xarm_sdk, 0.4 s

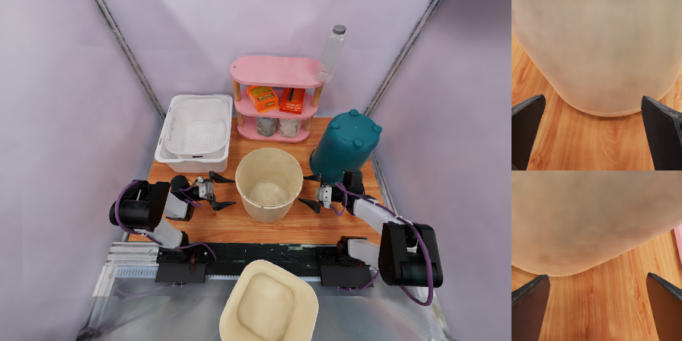R 238 -160 118, 20 96 -20, 82 -5 56, 85. L 225 126 116, 14 -99 -1, -97 -14 -20, 85. Camera -112 11 859, 51 2 -86, 2 -100 -2
right.set_servo_cartesian([237.8, -159.6, 117.8, 109.5, -53.2, 152.3])
right.set_gripper_position(847)
left.set_servo_cartesian([224.8, 126.0, 115.8, -94.0, -78.3, -167.9])
left.set_gripper_position(842)

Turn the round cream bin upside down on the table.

right.set_servo_cartesian([235.4, -148.1, 117.5, 109.6, -53.6, 154.5])
right.set_gripper_position(850)
left.set_servo_cartesian([224.3, 114.4, 116.4, -94.0, -78.2, -169.6])
left.set_gripper_position(850)
